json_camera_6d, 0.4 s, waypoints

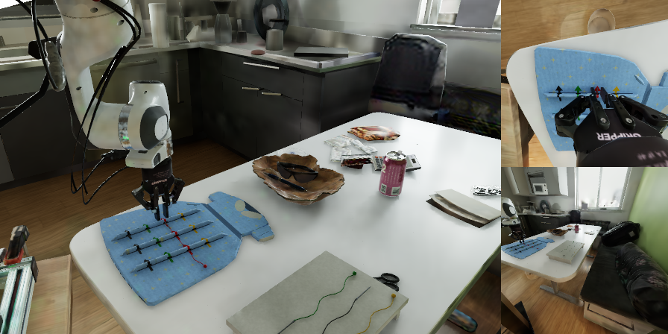R -231 123 997, -1 90 43, 83 -23 51, 20. Camera 572, 0 -90 -44
{"arm": {"position": [-0.231, 0.123, 0.997], "rotation": [-0.559, -0.361, 0.747, 0.829, -0.233, 0.508], "gripper": 0.020}}

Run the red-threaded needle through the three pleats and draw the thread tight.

{"arm": {"position": [-0.233, 0.128, 1.004], "rotation": [-0.562, -0.362, 0.744, 0.827, -0.236, 0.510], "gripper": 0.020}}
